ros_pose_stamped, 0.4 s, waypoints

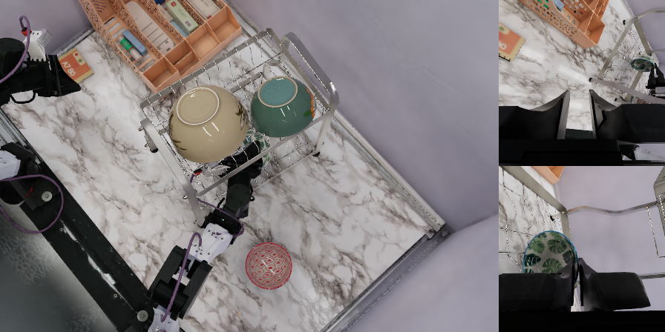R 505 -84 158, 68 72 -9, 32 -18 93, 4. L 250 324 241, 75 -5 -65, 42 -73 54, 35. Camera 222 -401 1592, 16 19 -97, 75 -66 0
right_pose: {position: {x: 0.5045, y: -0.0843, z: 0.1577}, orientation: {x: 0.394, y: 0.626, z: 0.661, w: 0.130}}
right_gripper: {position: 0.0042}
left_pose: {position: {x: 0.2495, y: 0.3241, z: 0.2408}, orientation: {x: 0.851, y: 0.321, z: 0.378, w: 0.172}}
left_gripper: {position: 0.0350}

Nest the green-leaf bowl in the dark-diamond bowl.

right_pose: {position: {x: 0.5035, y: -0.0858, z: 0.1670}, orientation: {x: 0.352, y: 0.636, z: 0.663, w: 0.177}}
right_gripper: {position: 0.0000}
left_pose: {position: {x: 0.2497, y: 0.3240, z: 0.2409}, orientation: {x: 0.851, y: 0.321, z: 0.379, w: 0.172}}
left_gripper: {position: 0.0355}
